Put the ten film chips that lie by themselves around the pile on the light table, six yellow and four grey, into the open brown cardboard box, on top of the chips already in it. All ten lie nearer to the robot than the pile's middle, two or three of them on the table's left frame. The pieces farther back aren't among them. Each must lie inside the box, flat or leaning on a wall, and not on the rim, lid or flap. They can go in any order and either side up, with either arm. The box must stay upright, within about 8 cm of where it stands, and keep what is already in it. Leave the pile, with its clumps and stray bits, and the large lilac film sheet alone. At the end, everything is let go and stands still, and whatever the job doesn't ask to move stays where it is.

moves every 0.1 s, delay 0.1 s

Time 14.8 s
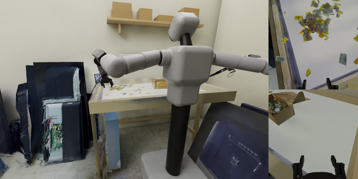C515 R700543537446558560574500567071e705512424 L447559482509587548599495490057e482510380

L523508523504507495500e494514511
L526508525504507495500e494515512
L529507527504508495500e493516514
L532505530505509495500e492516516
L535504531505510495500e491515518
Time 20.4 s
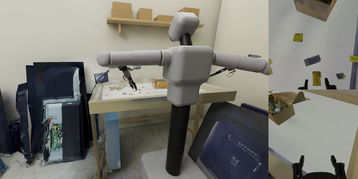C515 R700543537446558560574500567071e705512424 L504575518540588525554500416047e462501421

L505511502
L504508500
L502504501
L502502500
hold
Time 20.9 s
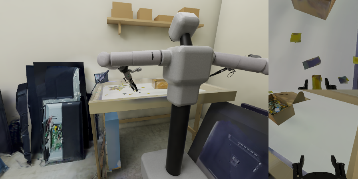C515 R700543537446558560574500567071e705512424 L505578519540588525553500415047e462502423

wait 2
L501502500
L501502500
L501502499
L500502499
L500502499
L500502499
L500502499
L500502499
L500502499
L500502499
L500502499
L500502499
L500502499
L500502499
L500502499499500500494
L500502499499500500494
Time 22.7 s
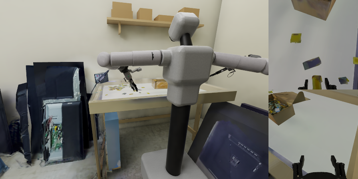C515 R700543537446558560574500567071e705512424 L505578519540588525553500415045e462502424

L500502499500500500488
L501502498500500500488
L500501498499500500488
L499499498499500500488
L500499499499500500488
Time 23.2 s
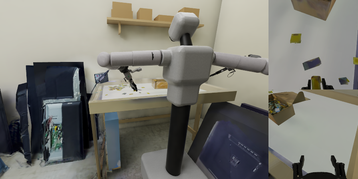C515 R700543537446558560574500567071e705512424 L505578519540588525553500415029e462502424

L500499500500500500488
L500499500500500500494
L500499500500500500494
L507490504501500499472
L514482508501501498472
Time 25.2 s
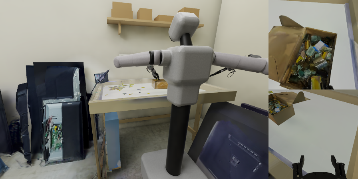C515 R700543537446558560574500567071e705512424 L567557550553582522539500408028e477506474

L506520508499499501490
L501510506
L501501503
L501496503
L501496502
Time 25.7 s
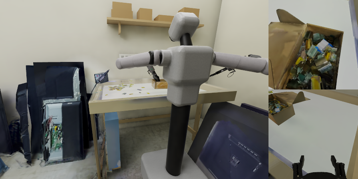C515 R700543537446558560574500567071e705512424 L569562551552583521540499408028e480509477

L500496502
L500496502
L500497502
L500497501
L500498501
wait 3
L500500500500500500516
L500499500500500500516
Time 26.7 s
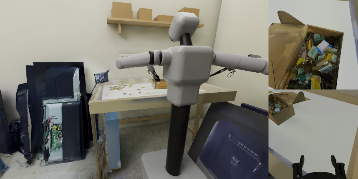C515 R700543537446558560574500567071e705512424 L569562552552582522540499408030e479508476

L496491500501497499514
L493484500502495498500
L483481499501492498500e487493486
L475481498501489498500e484491481
L461485499501486499500
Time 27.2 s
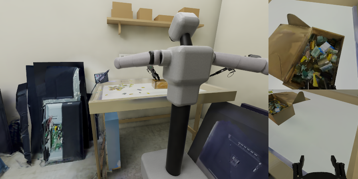C515 R700543537446558560574500567071e705512424 L562554552552580530551499414044e475508470

L454490496500484499500
L444497494499480498500
L440501491498478498500
L433506489498476499500e481491452
L432507488498475499500e484486451
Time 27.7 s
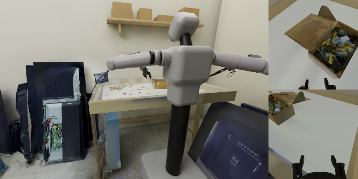C515 R700543537446558560574500567071e705512424 L534552549541579546578496438044e466507450

L427509486498474500500
L428510484498473500500
L428512481497472500500
L430512480497472500500
L430512479498471500500
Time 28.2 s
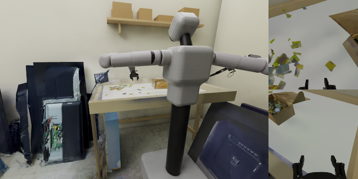C515 R700543537446558560574500567071e705512424 L496556540514581557599494484044e462502428

L431513477498471500500
L431514473497470500500
L431514472496470500500
L432513471496470500500
L433512470497470500500
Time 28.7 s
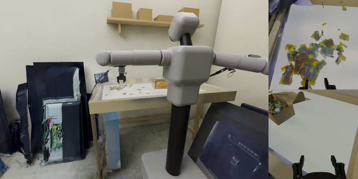C515 R700543537446558560574500567071e705512424 L461561527483583553592494539044e463499415

L435511468496470500500
L436511466496470500500
L441509468497472500500
L445508467496473500500
L453506470496474500500
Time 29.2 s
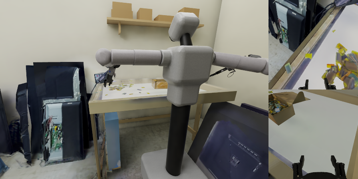C515 R700543537446558560574500567071e705512424 L429565510460586532559497581044e464498412

L460506474497476499500
L470504480498481498500
L476502483499484498500
L488500492500492499500
L496500499
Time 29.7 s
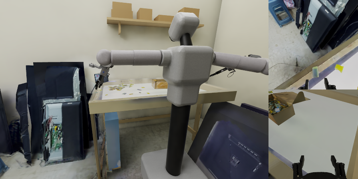C515 R700543537446558560574500567071e705512424 L415567500455588515531499595044e463499415

hold
hold
L497508502500501499496
L494516504
L492522502499502500500
L492523503
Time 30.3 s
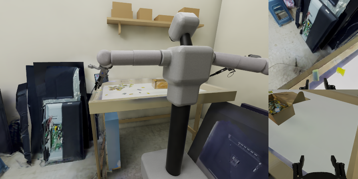C515 R700543537446558560574500567071e705512424 L413571502455588517533498594041e463499416

L493519501
L495516501
L496511500
L497509500
L499505500
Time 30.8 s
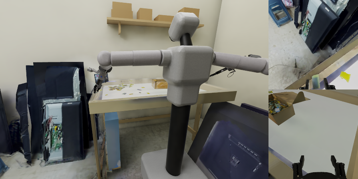C515 R700543537446558560574500567071e705512424 L410577503456588517533499594041e463501419

L500503499
L500502499
L500502499
L500502499
L500502499
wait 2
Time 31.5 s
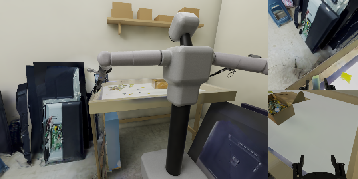C515 R700543537446558560574500567071e705512424 L410578503456588516533499594041e463501419

hold
L500502500500501500494
L500504500500501500494
L501504499500500500488
L502503499500500499488
L503502499499501499488
L503499500499501499488
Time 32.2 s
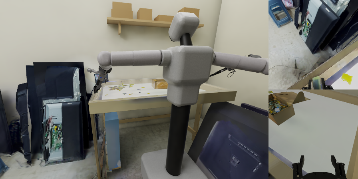C515 R700543537446558560574500567071e705512424 L409578502455588517533499594023e463501419

L503499501500501499488
L502499502500501500490
L501499502500500500494
L501499501500500500494
L501499501501500500494
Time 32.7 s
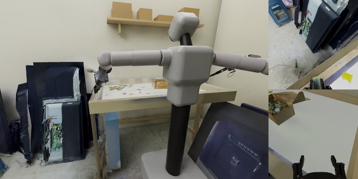C515 R700543537446558560574500567071e705512424 L410578502456588516534500594020e463501419

L501499501501500500504
hold
hold
L505492504500504501490
L510485508501508501490
L519480516502512501490
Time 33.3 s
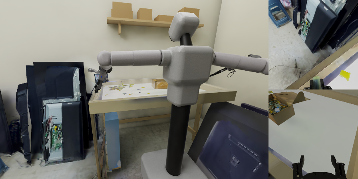C515 R700543537446558560574500567071e705512424 L412576504456588519539500592019e463500418

L526478521503515501490
L537478527503518500490
L543479528503519499490
L551480532504521499490
L554480532504521499490
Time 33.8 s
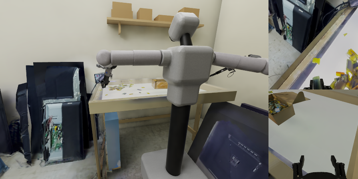C515 R700543537446558560574500567071e705512424 L432566517466587535566496575019e463499417

L560481533504522499490
L563482534504523499490
L566484533503523499490
L567484532503523499490
L569485531504523499490
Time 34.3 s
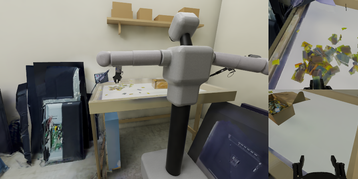C515 R700543537446558560574500567071e705512424 L464559533485586550590491542019e462501423

L569486529504522499490
L570487527503522499490
L571487526503522500490
L571488524503522500490
L572489523503522500490
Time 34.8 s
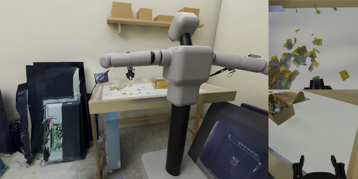C515 R700543537446558560574500567071e705512424 L499553546507583555599489504019e463504438

L572490521503520500490
L573491520503519500490
L572494518503518500490
L571497516503518501490e517495544
L567500513503516501490e519492542
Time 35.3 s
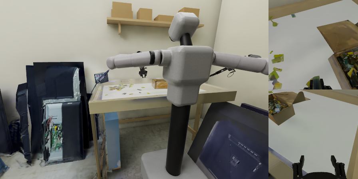C515 R700543537446558560574500567071e705512424 L536550556525580554595490470019e469506459

L561501512502514502490
L554506510501512503490
L549510508501511503490
L538517505501509503490
L528522503500507503490e517499519
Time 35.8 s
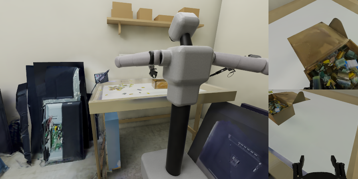C515 R700543537446558560574500567071e705512424 L561554562532580551587496451019e479506476

L517524501498504503490e512496514
L509521502499502504490
L505512502
L503505500
hold
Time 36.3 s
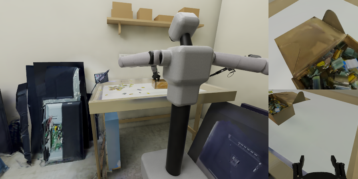C515 R700543537446558560574500567071e705512424 L566562562531582548585499447019e484506481

hold
hold
L500500500500500500527
L500500500500500500527
L501488500501500499519
L501477500
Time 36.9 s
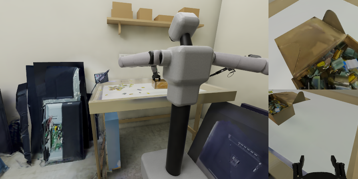C515 R700543537446558560574500567071e705512424 L567561562531582548585498447044e483505480

L487470500502498498500
L474470500501496498500e484479484
L458478498499492499500e479479477
L448483497499490500500
L437491493498488501500
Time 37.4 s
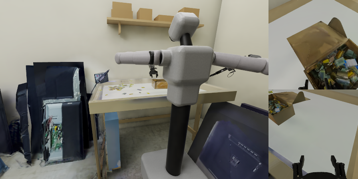C515 R700543537446558560574500567071e705512424 L552550560529582550589495456045e476498472

L432495491497487501500
L429499490496485500500
L427502488496484500500e482491461
L426506486495483500500e485491461
L426506486495482500500
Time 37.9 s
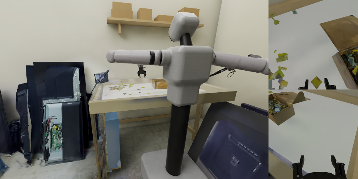C515 R700543537446558560574500567071e705512424 L517551554516586549598492481045e466496454

L425508485496482500500
L427509483496482500500
L427511481495481500500
L428511480496481500500
L428511479496481500500
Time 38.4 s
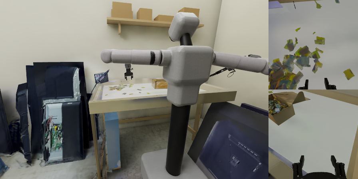C515 R700543537446558560574500567071e705512424 L480556545501589545599492514045e462496439

L428513477496481500500
L429513476496481500500
L429513475496481501500
L432512474497482501500
L434512472497483502500
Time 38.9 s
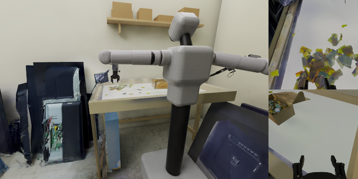C515 R700543537446558560574500567071e705512424 L444562533486592537589494546045e462497431

L439511473497484502500
L445510475497485501500
L456507480498488501500
L465506483499490502500
L482503490499495501500
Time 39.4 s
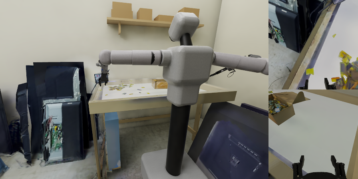C515 R700543537446558560574500567071e705512424 L419566522475592529575499566045e462498429

L494502495
hold
hold
hold
L498508502
L496516505500502500500
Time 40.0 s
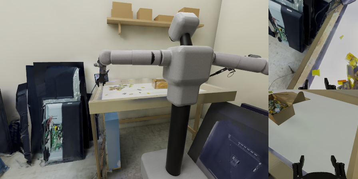C515 R700543537446558560574500567071e705512424 L417567522475592529574500567045e462498430

L495521505
L494522505500502500500
L495518504
L497514502
L498509502
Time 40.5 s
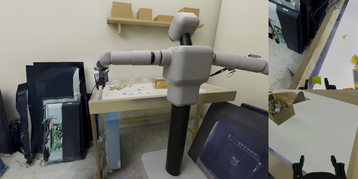C515 R700543537446558560574500567071e705512424 L415577524476592530577499564045e462499433

L498507501
L499503501
hold
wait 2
L500502500500500500494
L500504500500500500494
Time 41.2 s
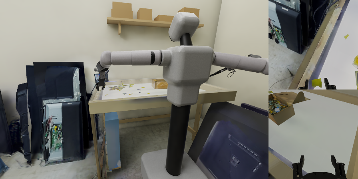C515 R700543537446558560574500567071e705512424 L414578525476592530576500564043e462500434

L501503500500500499488
L502503499499500499488
L503502499499501499488
L503500500500501499488
L503500500500500499488
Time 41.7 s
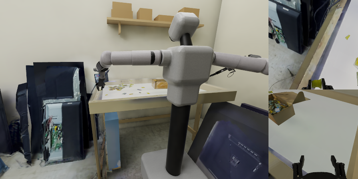C515 R700543537446558560574500567071e705512424 L414578525476592530576499565027e462500434

L502500500500500500488
L501500500500501500494
L501500500500500500494
L500500499500500500494
L500500499499500500504
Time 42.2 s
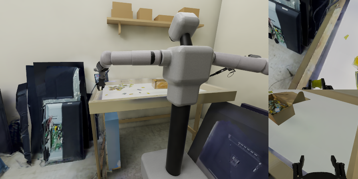C515 R700543537446558560574500567071e705512424 L414578525476592530576499564027e462500434

hold
hold
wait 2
L506492503501503500490
L512484507502506500490
L523478515504509499490
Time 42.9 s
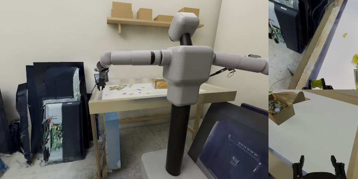C515 R700543537446558560574500567071e705512424 L417576525477593530579499561027e462499434

L532476520505511498490
L542476523505513498490
L548477525505514499490
L556478527505516499490
L561479527505518498490
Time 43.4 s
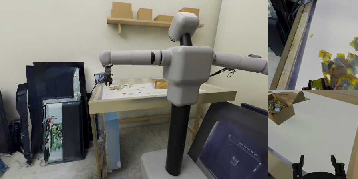C515 R700543537446558560574500567071e705512424 L439567536489591540591493541027e462498433

L566480528505519498490
L568481527505519499490
L570482525505519499490
L570482524505519499490
L571483522505519500490
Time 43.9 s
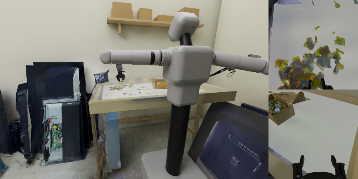C515 R700543537446558560574500567071e705512424 L473559548506588547599489508027e462496438

L572484521504519500490e504488524
L573485520504519500490e506486528
L571486518504519502490
L573488515504518501490
L575489514504518501490
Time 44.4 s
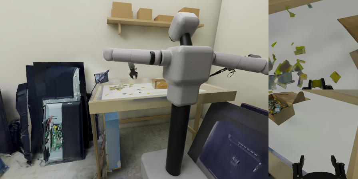C515 R700543537446558560574500567071e705512424 L510554557521586547596490474027e466492453

L575490512503518501490
L575492511503517501490e521485539
L572496510503516502490e524484539
L569499507502515503490
L565504505502514502490
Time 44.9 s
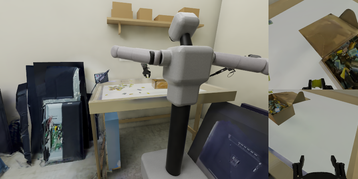C515 R700543537446558560574500567071e705512424 L546552562532585542585495447026e476488471

L562508504501512502490
L553515501500510502490
L547518501500508502490
L535519499500506502490e524499520
L528517499500504502490e521498516
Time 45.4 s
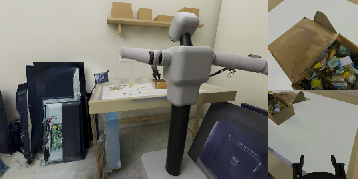C515 R700543537446558560574500567071e705512424 L572560562535586537575498434026e488488485

L514509500
L506501501
L500499502
L501499502
L501498502
L501498501
L501499501
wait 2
